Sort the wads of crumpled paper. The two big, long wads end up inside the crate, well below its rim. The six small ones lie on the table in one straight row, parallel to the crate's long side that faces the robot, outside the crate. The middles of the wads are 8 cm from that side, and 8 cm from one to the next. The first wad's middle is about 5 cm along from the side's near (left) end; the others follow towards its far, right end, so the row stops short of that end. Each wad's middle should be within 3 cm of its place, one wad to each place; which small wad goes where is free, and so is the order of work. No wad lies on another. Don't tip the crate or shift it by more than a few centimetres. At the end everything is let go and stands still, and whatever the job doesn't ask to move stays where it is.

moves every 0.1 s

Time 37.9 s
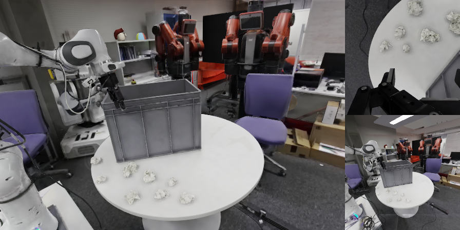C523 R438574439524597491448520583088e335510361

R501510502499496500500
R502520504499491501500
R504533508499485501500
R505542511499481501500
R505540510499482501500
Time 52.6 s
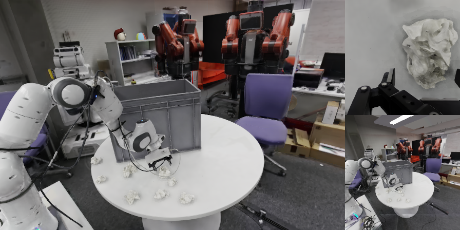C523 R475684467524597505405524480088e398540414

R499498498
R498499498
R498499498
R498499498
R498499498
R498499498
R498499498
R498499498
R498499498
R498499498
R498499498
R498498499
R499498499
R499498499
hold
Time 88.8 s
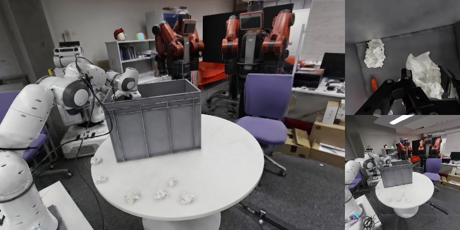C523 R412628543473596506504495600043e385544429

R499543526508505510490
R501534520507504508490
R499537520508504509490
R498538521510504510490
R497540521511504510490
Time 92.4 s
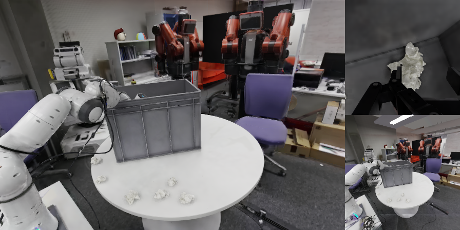C523 R405658555453583529518477596073e394559433

R509475494496497494508
R515456488492495489500
R519442481488493485500
R519432476487492483500
R518428474487491482500
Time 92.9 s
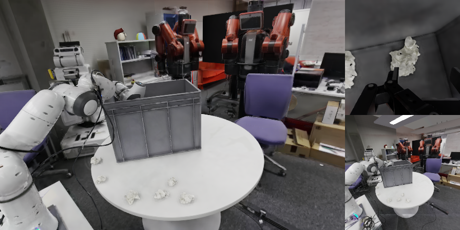C523 R410644553460589522509480598077e391553432

R517429471488490482500
R516432470490490482500
R513434468492489483500
R511435467493488483500
R507434464496485484500
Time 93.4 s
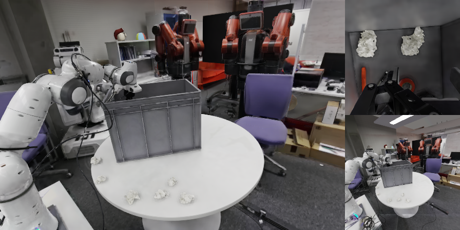C523 R415613545479597511491487599077e383540426

R505434462497483485500
R500436458499481485500
R496438454501480485500
R490441450501479486500
R487443446501478486500
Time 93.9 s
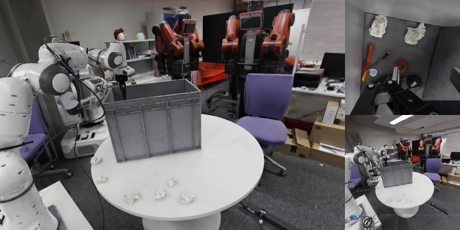C523 R414589537491599512468485594077e376527417

R481448442501477485500
R475454439500476485500
R471467441498478486500
R470478445497481487500
R471487449496483488500
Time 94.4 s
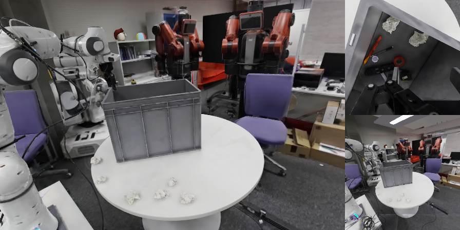C523 R402568520502599514440490579077e362513398

R483496462497489491500
R482501464496490492500
R480504465496489492500
R474504463495488492500
R480503471496491493500
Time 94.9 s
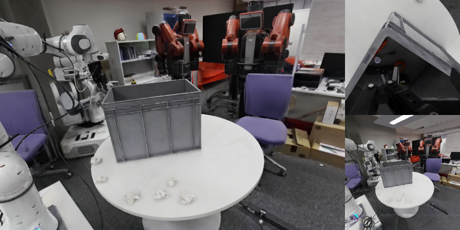C523 R392567510507599511429497570077e353510387

R477506470496490493500
R474510468495488494500
R470515466494486494500
R468522467494484494500
R468527469494483495500
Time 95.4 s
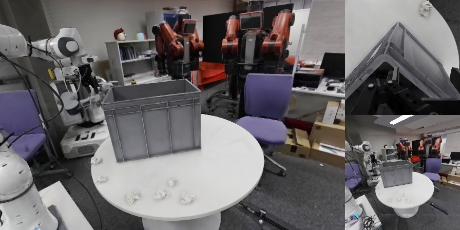C523 R380570501510599506419504558077e346508380

R472529472494483496500
R476535478495482497500
R479540483496481498500
R482540487497482498500
R485542491498482499500
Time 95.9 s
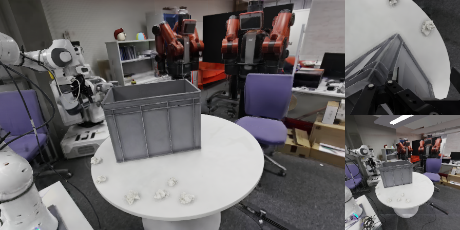C523 R371582495511599502409509540077e342508375

R486544494498482500500
R487543495498482500500
R489546498498482500500
R490548501499481501500
R491550504499481501500
